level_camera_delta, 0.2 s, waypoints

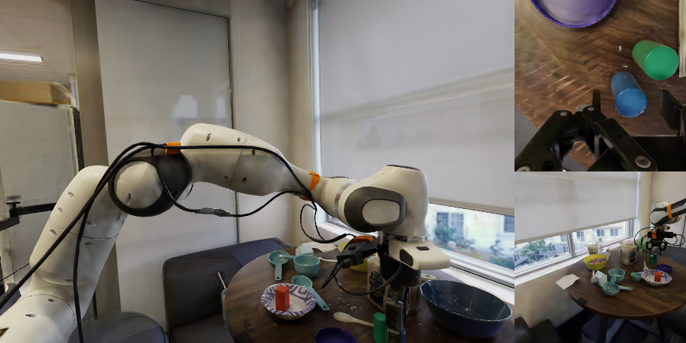R 284 383 501, -2 100 0, 62 2 79, 59. Camera 439, 0 7 100, 100 3 0

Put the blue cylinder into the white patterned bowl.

R500511501500500498499
